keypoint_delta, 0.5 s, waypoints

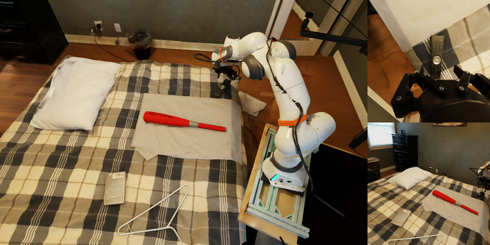R 281 1091 1140, -1 100 -1, -83 0 55, 87. Camera 1187, 0 81 58, 100 0 0

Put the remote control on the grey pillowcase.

R499562502505500497499501505
